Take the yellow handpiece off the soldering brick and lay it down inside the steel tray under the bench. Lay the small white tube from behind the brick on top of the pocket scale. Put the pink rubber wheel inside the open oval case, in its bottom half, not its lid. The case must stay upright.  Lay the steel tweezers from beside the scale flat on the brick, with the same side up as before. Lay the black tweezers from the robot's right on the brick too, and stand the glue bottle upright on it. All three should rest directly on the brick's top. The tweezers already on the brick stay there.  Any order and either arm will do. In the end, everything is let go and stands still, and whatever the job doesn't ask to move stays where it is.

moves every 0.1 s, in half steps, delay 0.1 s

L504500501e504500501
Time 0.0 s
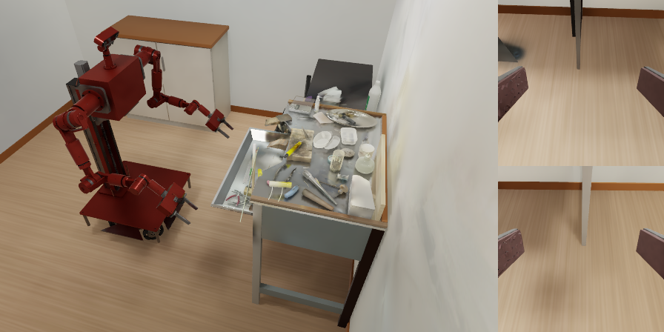C541 R426844550573566481475499403094e305807578 L464858748574565481476499403094e343809783 E500530

L517490502504504501500e520498505
L530484504511510501500e540496510
L543478507515514502500e558492516
L553472511519518503500e575486519
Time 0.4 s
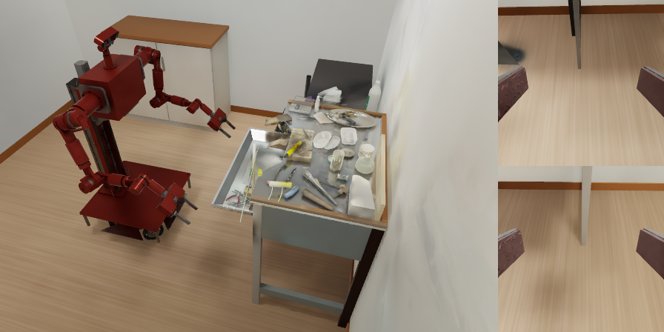C541 R426844550573566481475499403094e305807578 L469856749571568481470505405094e351808785 E500530

L562460517522520505500e589478522
L566450522526524505500e600468525
L568438530529528507500e607456529
L566424538529530509500e612444532
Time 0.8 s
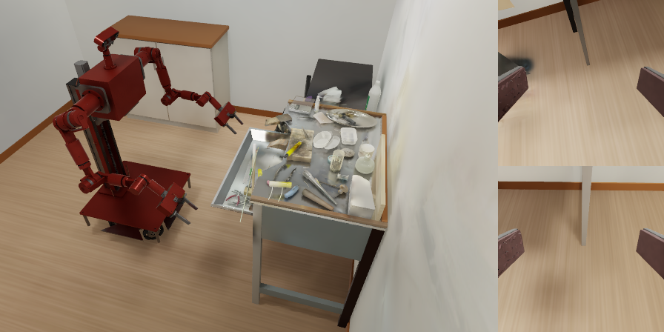C541 R426844550573566481475499403094e305807578 L482847753564575483452521415094e370801790 E500530

L562408546530532511500e613430534
L551396553530534511500e607416538
L543378561530534511500e600404542
L529370569528536513500e590394542
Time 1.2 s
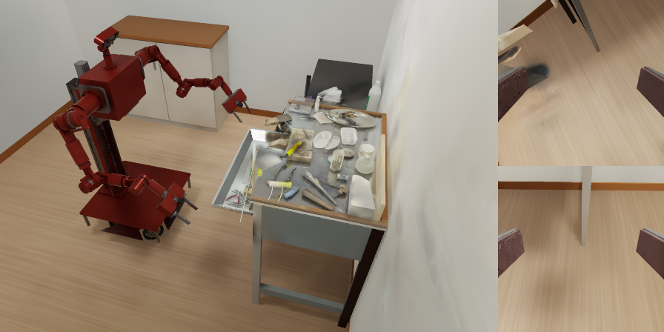C541 R426844550573566481475499403094e305807578 L492827765551585486429533437094e392784798 E500530

L514364569524538512500e575390542
L496360569520536513500e559388544
L481358569518536512500e545388544
L469358568513536511500e531390546
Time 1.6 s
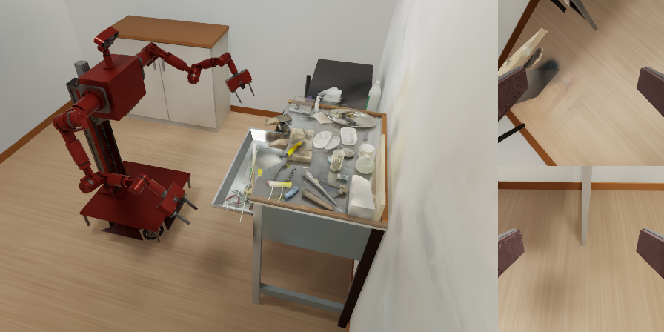C541 R426844550573566481475499403094e305807578 L491799780538592488411532466094e406761807 E500530

L458366561509534510500e520396542
L453380556508532508500e508408539
L451392550506530507500e501418535
L451410542502526506500e496432530
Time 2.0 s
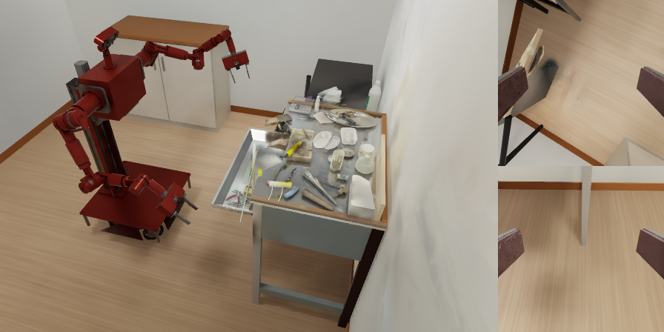C541 R426844550573566481475499403094e305807578 L481773792527595485404526491094e409742815 E500530

L457428532501520504500e492448525
L469446525501514502500e493462519
L483470515500510500500e494478510
L493486506e497492505
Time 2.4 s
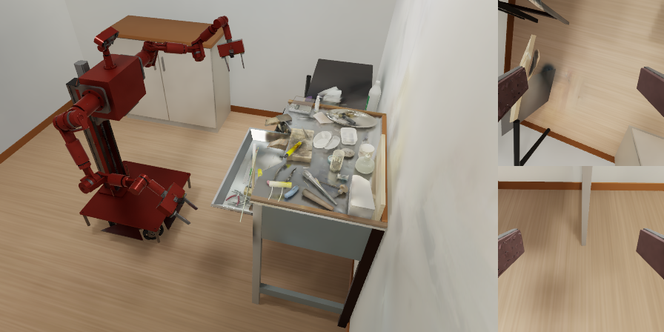C541 R426844550573566481475499403094e305807578 L474762797522596482403523503094e408733820 E500530

L500496500
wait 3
B504498496
B509495492
B513492488
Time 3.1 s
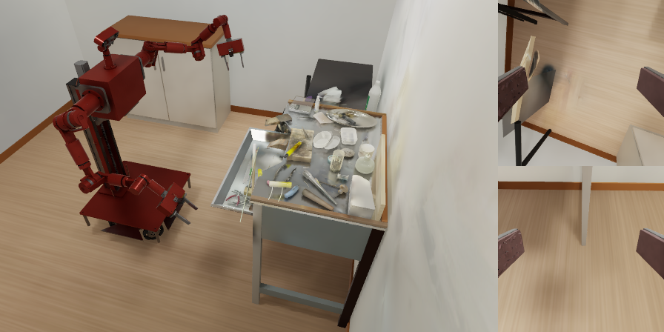C541 R426844549573566481475499403094e305807578 L474762797522596482403523504094e409732819 E500530

B515490487
B516490486
B516490485
B516490485
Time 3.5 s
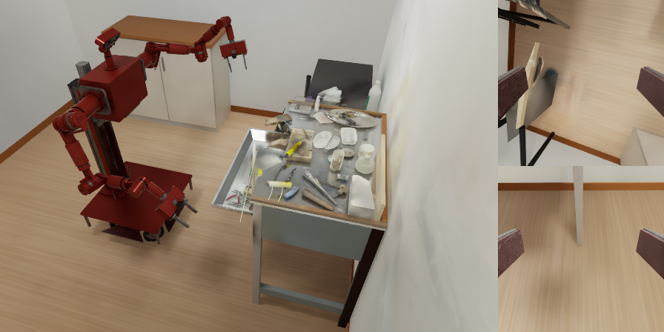C541 R426844542572566479472499404094e305807574 L480762789522596482403523506094e415732813 E500530

B516490485
B515490485
B515490485
B515490485
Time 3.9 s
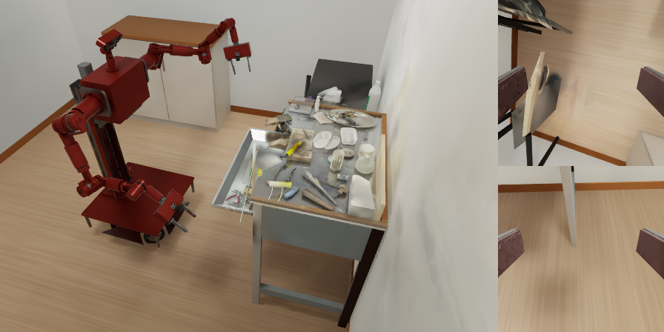C541 R425844535571566477469499405094e305807571 L486762780521596481403523509094e422732806 E500530

B515490485
B516490485
B516490485
B516490485
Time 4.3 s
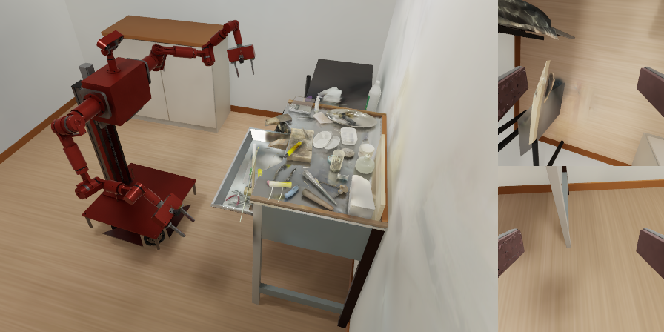C541 R423844528571566474466499406094e305807567 L492762771521596480403523512094e429732799 E500530

B516490485
B516490485
B515490486
B515490486
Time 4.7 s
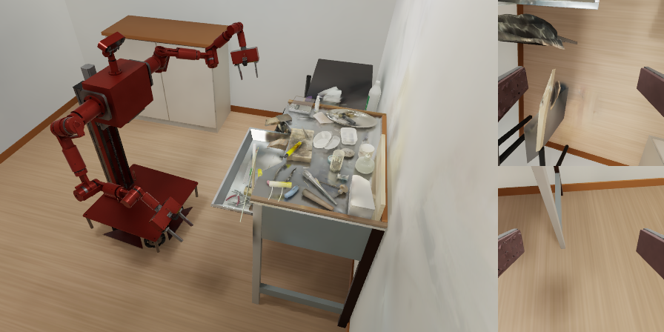C541 R422844521570566472464499407094e305807563 L498762761520596480404523515094e435732792 E500530

B515490485
B516490485
B516490485
B516490485
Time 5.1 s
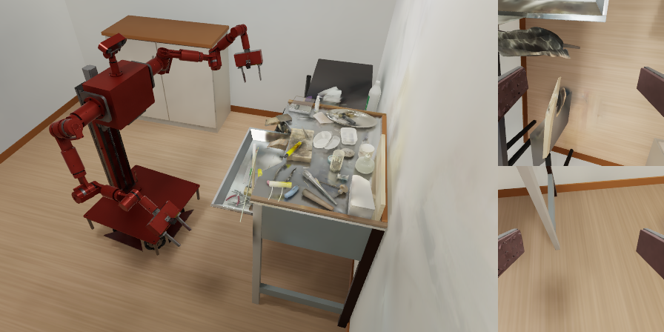C541 R420844514569566470461499408094e304807560 L503762752519596479404523517094e441732784 E500530

B516490485
B516490485
B516490485
B515490485
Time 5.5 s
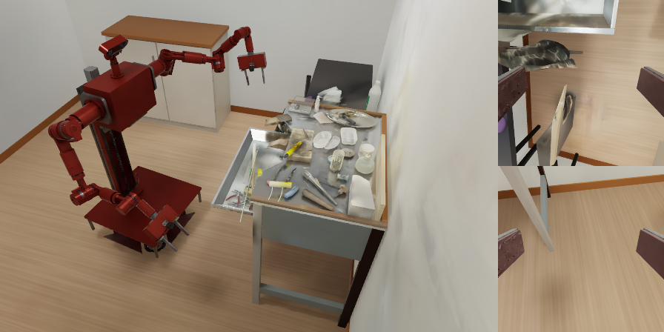C541 R418844507568566468458499409094e304807556 L508762742519596479405523520094e447732776 E500530

B515490485
B515490485
B516490485
B516490485
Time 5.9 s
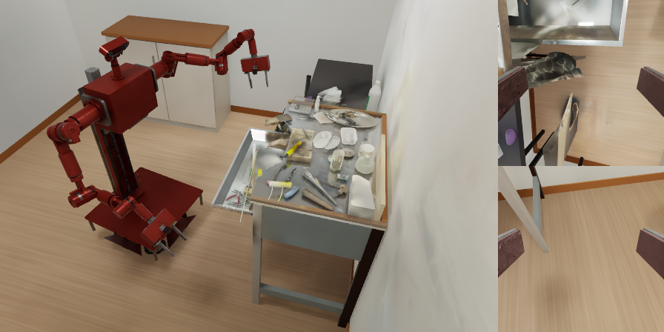C541 R416844499567566466456499410094e303807552 L513762733518596478406523523094e453732768 E500530

B516490485
B516490486
B516490486
B516490485
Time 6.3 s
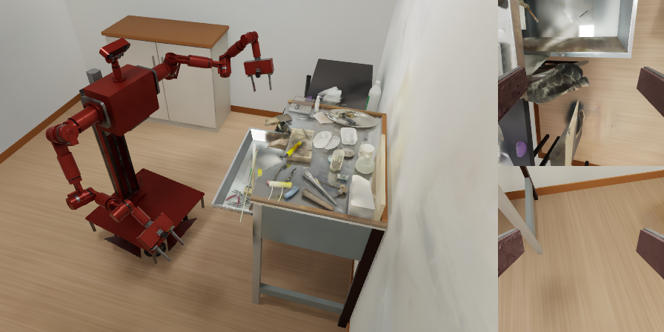C541 R414844493566566464453499412094e302807549 L517762723518596478406523526094e459732760 E500530

B515490485
B515490485
B515490485
B516490485
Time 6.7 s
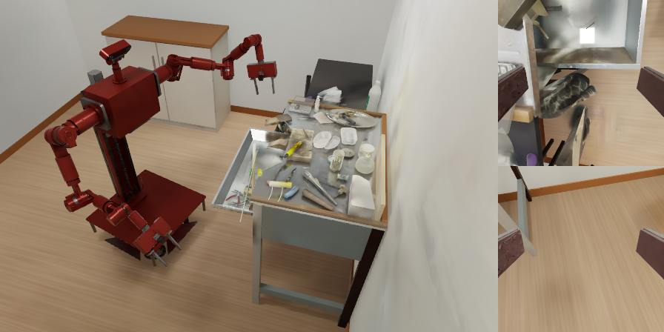C541 R411844486565566462450499413094e302807545 L521762713517596477407523528094e464732752 E500530

B516490485
B516491485
B516491485
B515491485
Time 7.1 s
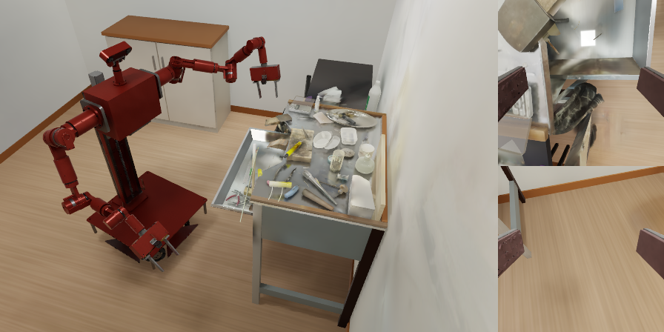C541 R409844479564566460448499415094e301807541 L525762703516596477408523531094e469732743 E500530

B515490485
B515490485
B516490485
B516490486
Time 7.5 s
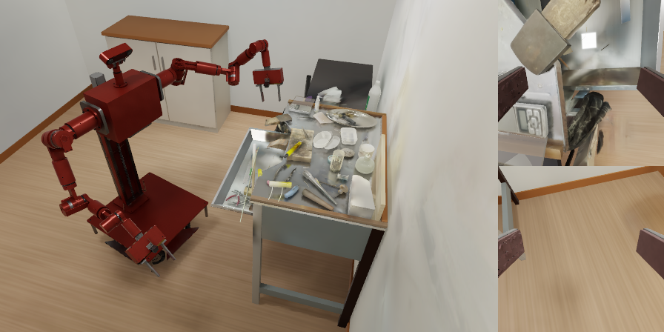C541 R405844472563566459445499416094e299807538 L529762692516596476409523534094e474732735 E500530

B516490485
B516490485
B516490485
B516490485
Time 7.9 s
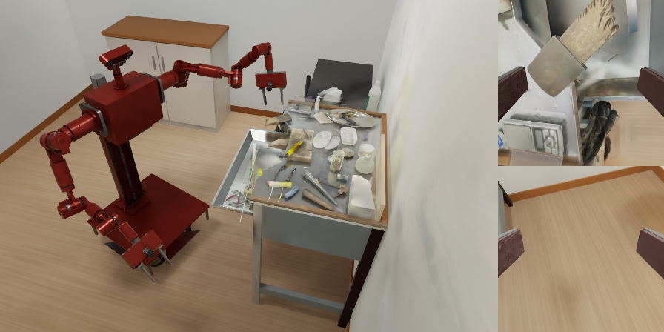C541 R402844465562566457443499418094e298807534 L532762682515596476410523537094e478732726 E500530

B516490485
B516490485
B515491485
B515491485
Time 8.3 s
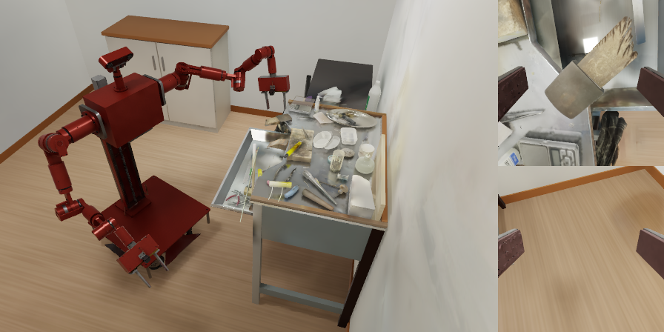C541 R399844459560566455441499420094e297807531 L535762671514596475411523539094e483732717 E500530

B515491486
B516490486
B516490485
B516490485
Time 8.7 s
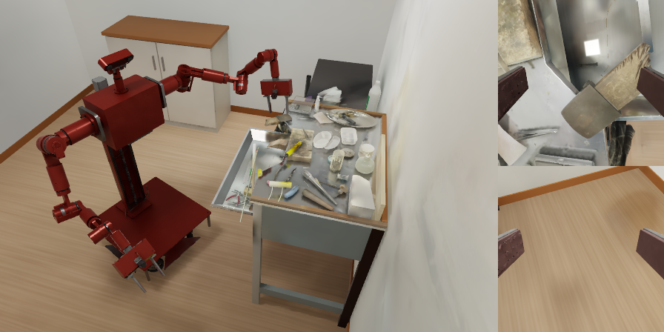C541 R396844453559566453438499421094e296807527 L538762661513596475412523542094e487732708 E500530

B516490485
B516490485
B516491485
B516491485
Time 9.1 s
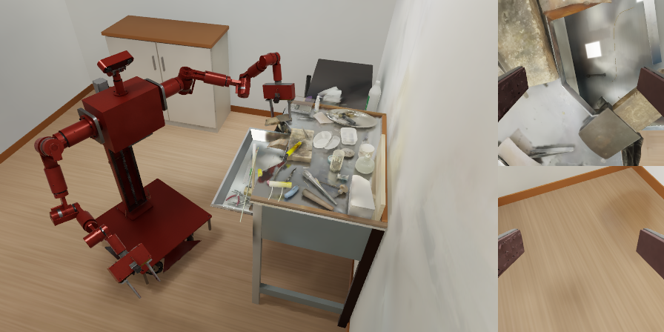C541 R392844446558566452436499423094e294807524 L540762650513596474413523544094e490732699 E500530

B515491485
B515490486
B515490485
B516490485
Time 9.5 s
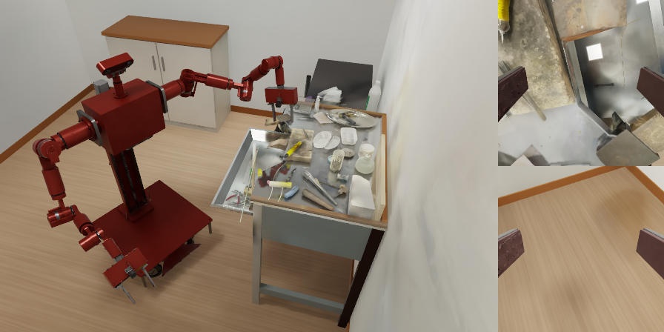C541 R388844440556566450434499425094e293807520 L542762640512596474415523547094e494732690 E500530

B516490485
B516490485
B516491485
B516491485
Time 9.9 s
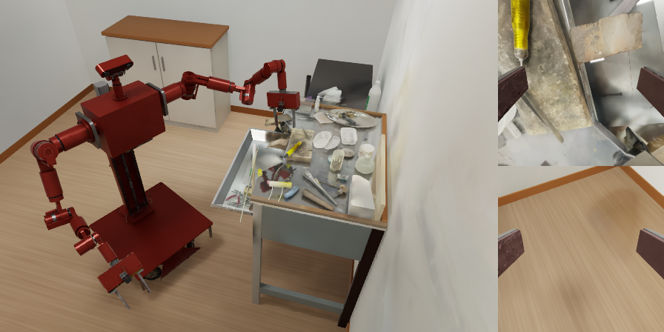C541 R384844434555566448432499427094e291807517 L544762629511596474416523549094e497732680 E500530

B516491485
B516490485
B516490485
B515490485
